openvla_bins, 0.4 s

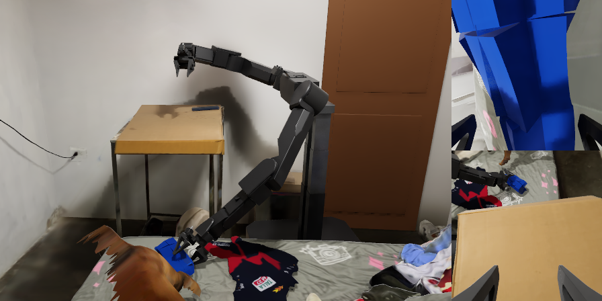R -214 -376 1964, -8 88 -47, -99 -4 9, 49. L -168 418 1535, -71 67 -21, 49 68 54, 90. Camera 585, 0 -94 -34

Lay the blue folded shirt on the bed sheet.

128 128 128 128 128 128 128 163 105 142 127 132 128 230
